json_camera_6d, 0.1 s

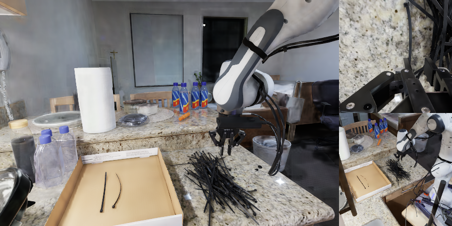R 218 150 715, 2 93 36, -100 1 3, 24. Camera 394, -2 -97 -24
{"arm": {"position": [0.218, 0.150, 0.715], "rotation": [-0.025, 0.360, -0.933, -0.999, 0.013, 0.032], "gripper": 0.024}}

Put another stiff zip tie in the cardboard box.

{"arm": {"position": [0.222, 0.177, 0.724], "rotation": [-0.031, 0.361, -0.932, -0.999, 0.015, 0.039], "gripper": 0.023}}
